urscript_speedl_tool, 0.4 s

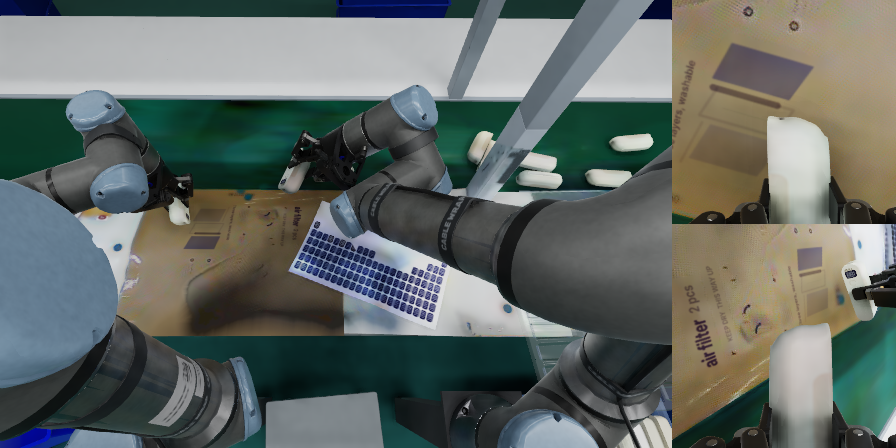R -80 632 440, -71 70 9, -67 -70 24, 39. L -381 713 394, 0 100 0, -96 0 -28, 39. Camera 774, 0 90 43, 100 0 0

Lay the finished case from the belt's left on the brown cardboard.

speedl(in_tool([0.000, 0.000, 0.000, 0.00, 0.00, 0.00]), a=5) # right
rq_move(255) # right
speedl(in_tool([0.171, 0.047, 0.037, 0.00, 0.00, -0.08]), a=5) # left
rq_move(254) # left
